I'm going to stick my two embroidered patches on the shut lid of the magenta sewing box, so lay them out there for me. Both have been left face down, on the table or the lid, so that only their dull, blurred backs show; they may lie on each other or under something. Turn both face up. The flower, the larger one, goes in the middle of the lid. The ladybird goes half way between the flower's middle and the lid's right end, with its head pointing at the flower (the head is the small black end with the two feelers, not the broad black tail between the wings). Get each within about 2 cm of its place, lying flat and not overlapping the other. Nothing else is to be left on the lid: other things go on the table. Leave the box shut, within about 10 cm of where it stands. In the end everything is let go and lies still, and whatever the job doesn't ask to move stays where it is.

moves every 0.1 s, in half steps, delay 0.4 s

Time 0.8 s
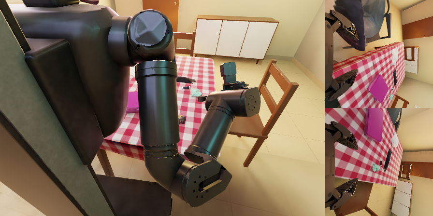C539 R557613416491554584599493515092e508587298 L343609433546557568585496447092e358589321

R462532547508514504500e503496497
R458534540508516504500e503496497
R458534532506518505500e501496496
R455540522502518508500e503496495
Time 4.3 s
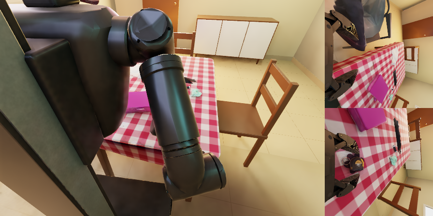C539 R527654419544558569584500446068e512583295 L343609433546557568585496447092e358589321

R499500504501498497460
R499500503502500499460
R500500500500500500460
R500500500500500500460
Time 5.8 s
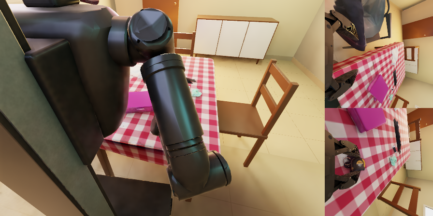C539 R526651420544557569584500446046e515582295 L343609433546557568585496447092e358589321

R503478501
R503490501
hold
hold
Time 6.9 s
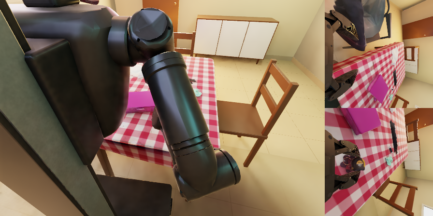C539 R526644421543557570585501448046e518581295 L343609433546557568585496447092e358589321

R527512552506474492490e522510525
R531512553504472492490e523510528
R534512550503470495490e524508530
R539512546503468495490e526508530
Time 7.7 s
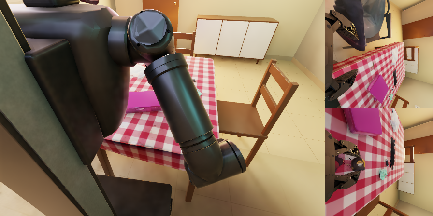C539 R533649440514550585599498485046e526583303 L343609433546557568585496447092e358589321

R552504513496476499490e524500530
R548502506494478500490e523500528
R547498502494482500490e520498525
R541496498494484502490e518498524
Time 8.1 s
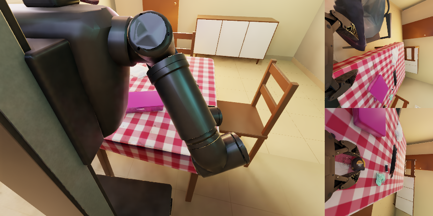C539 R540651445495552585600496508046e531584309 L343609433546557568585496447092e358589321

R538496495496486501490e515498521
R534496494496490501490e514498517
R524496497496492501490e510498514
R515496500e505500509
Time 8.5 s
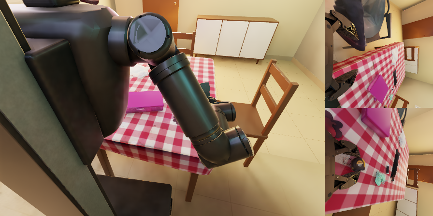C539 R548651445481555581597498524046e536584314 L343609433546557568585496447092e358589321

R509498501e501500504
hold
hold
hold
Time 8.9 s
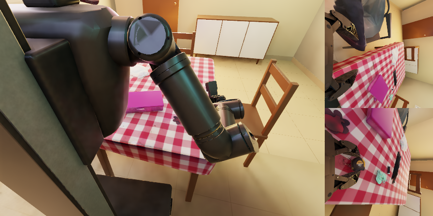C539 R552651444476557578595500530046e538584317 L343609433546557568585496447092e358589321

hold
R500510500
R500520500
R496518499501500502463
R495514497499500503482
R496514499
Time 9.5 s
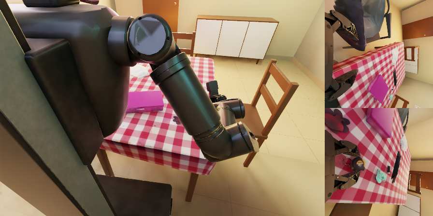C539 R553651444476557579595499530037e538584317 L343609433546557568585496447092e358589321

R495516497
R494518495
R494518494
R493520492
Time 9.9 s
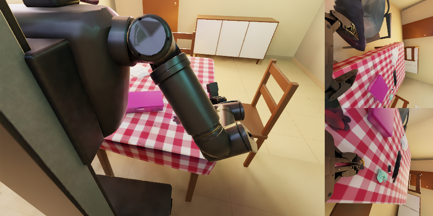C539 R553653444476557579596499530000e537584318 L343609433546557568585496447092e358589321

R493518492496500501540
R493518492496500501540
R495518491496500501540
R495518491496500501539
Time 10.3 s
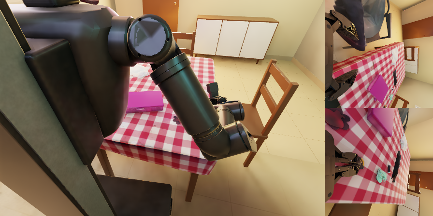C539 R553653445476556579595499530000e537585319 L343609433546557568585496447092e358589321

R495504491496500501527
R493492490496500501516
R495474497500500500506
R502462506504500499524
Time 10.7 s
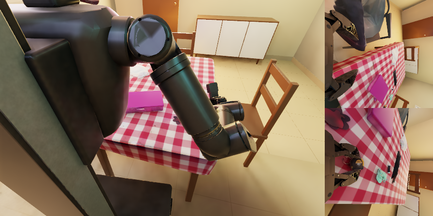C539 R553653445476556579595499530047e537585319 L343609433546557568585496447092e358589321

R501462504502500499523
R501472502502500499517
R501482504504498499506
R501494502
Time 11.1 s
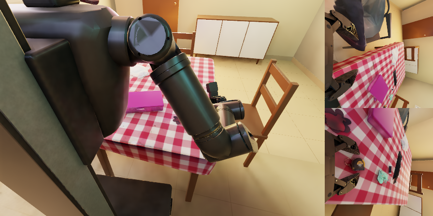C539 R552651444475557578595500530068e538584317 L343609433546557568585496447092e358589321

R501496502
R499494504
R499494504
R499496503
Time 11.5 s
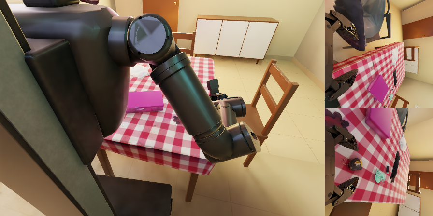C539 R553648443475557578595500530086e538583316 L343609433546557568585496447092e358589321

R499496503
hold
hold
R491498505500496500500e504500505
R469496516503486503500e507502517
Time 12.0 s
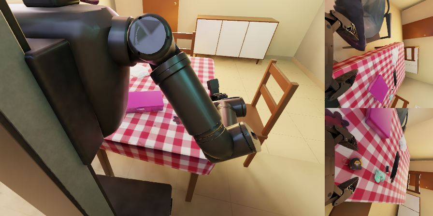C539 R553648444475557578595500530086e538583316 L343609433546557568585496447092e358589321

R438494530508472504500e510506532
R414496533509460503500e514506546
R396494528510450505500e518504559
R391498513509440501500e523500566
R397502492508434498500e525496574
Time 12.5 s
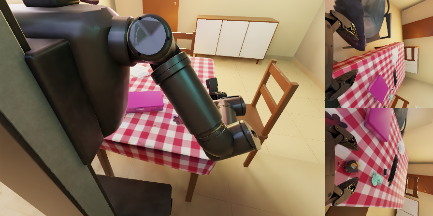C539 R548646446468554578593500538086e540583319 L343609433546557568585496447092e358589321

R413508468504430492500e526490576
R435518447500428487500e525484574
R466524429499428484500e524478572
R498528419496432480500e523474566
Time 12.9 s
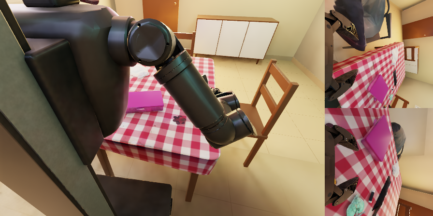C539 R523644449434547559566497575086e544583333 L343609433546557568585496447092e358589321

R528528414491440478500e522472556
R546524419491448478500e519472547
R554518431492458480500e516476537
R549514447492470481500e510480526
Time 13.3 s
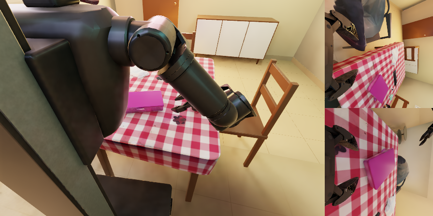C539 R513647436419554523523492597086e548580345 L343609433546557568585496447092e358589321

R532508469495482489500e507488515
R513504488497494497500e502496508
R503504497
hold
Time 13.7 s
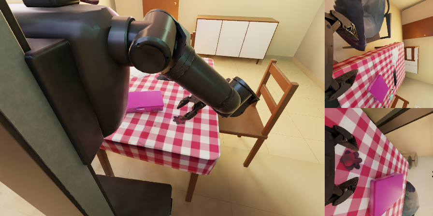C539 R523651419427567489484498599086e552575354 L343609433546557568585496447092e358589321

hold
hold
R499506498500500500471
R500508500500500500471
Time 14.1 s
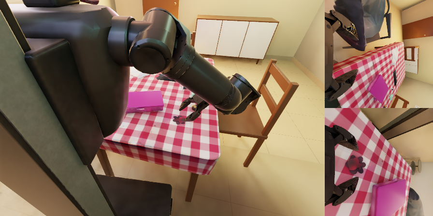C539 R524651417428568486481499598086e552574356 L343609433546557568585496447092e358589321

R498508501500500500476
R496508501500500500491
R496508501e505490509
R496508501e507488510
R503508497
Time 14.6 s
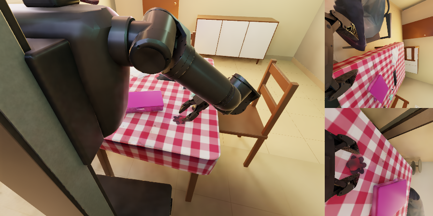C539 R525652417428568486481500598062e552574356 L343609433546557568585496447092e358589321

R502508499
R501508502
R496508501
R496508501
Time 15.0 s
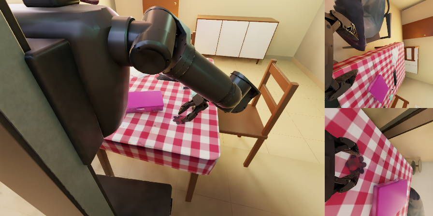C539 R524654417428568486481500598057e553573357 L343609433546557568585496447092e358589321

R498506501
Re504492505
Re506492505
R503502497
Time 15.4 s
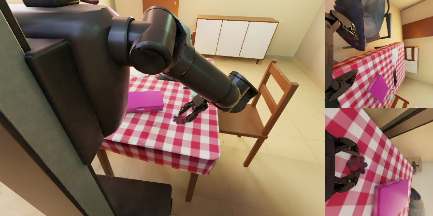C539 R524655418428568487482500598057e552573358 L343609433546557568585496447092e358589321

hold
hold
hold
hold
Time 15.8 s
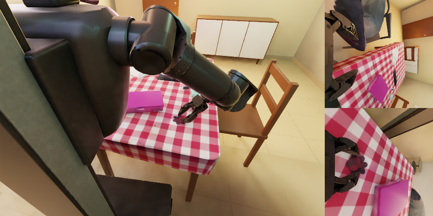C539 R524656417428568486481500598057e552573359 L343609433546557568585496447092e358589321

R500502500
R500506500
R500508500
R498508501
R498506501
R498504501
R499504498
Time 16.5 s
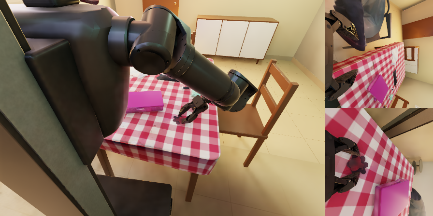C539 R525656417428568487481499598057e552573360 L343609433546557568585496447092e358589321

R499502498500500500494
R497502499500500500494e506490506
R497502499500500500488e506490506
R503504495497498499488
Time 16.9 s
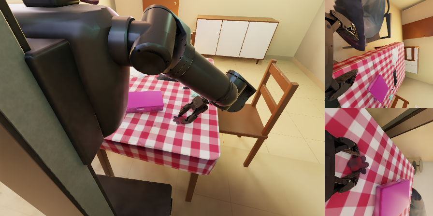C539 R525657418428568487481499598057e551573361 L343609433546557568585496447092e358589321

R501504497498500501488
R499504498500500500488
R499502498499500498494
R499502498499500498494
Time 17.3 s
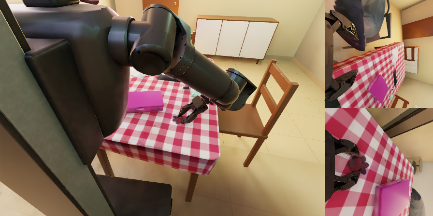C539 R524657418428568487481499598049e552573361 L343609433546557568585496447092e358589321

R499496498500502500494
R499490498500502500504
R499490498
R498492501
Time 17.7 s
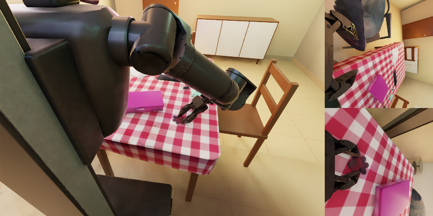C539 R524657418428568486481499598049e552572361 L343609433546557568585496447092e358589321

R499496503
hold
hold
R499496503
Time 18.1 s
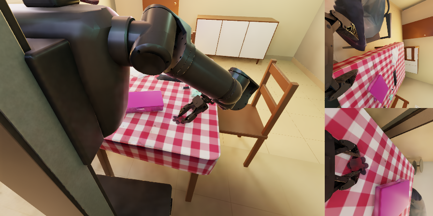C539 R524656417428568487481500598049e553571360 L343609433546557568585496447092e358589321

hold
R501486502500500500509
R501476502
R500470500
R499470498
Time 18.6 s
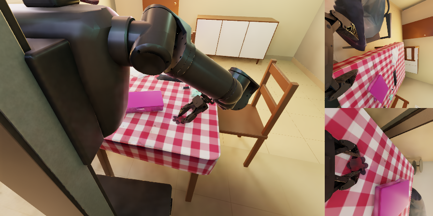C539 R524656417428568487482500598049e554571359 L343609433546557568585496447092e358589321

R500470500
R500470500
R500480500
R502492499
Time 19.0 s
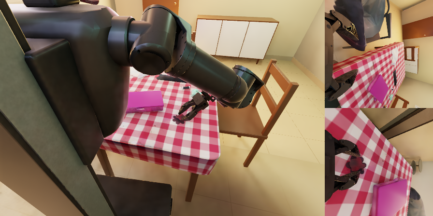C539 R524651418428568487482500598049e556568357 L343609433546557568585496447092e358589321

hold
hold
hold
R486496517501504504500e497504503
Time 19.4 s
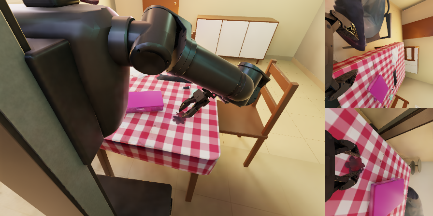C539 R524647417428568487481500598049e559565355 L343609433546557568585496447092e358589321

R446486556506516513500e493508511
R398470605509530522500e488514516
R368458629506536527500e482518524
R355450635505540530500e480520529
R360450623503538529500e479518527
R377458597496532522500e481516527
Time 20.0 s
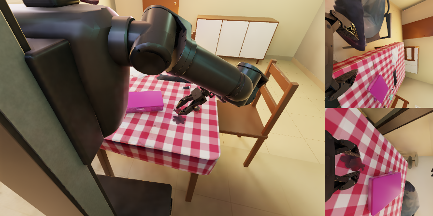C539 R518645426423564496492496600049e558566356 L343609433546557568585496447092e358589321

R404470567495524516500e484512522
R438478536497512509500e490506514
R474494510e495502506
R492498502
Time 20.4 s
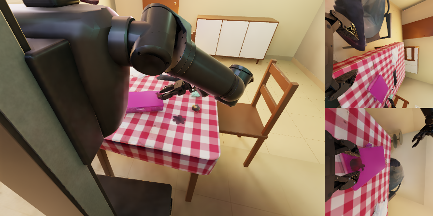C539 R488635456415547525527497596049e554570361 L343609433546557568585496447092e358589321

hold
hold
hold
hold
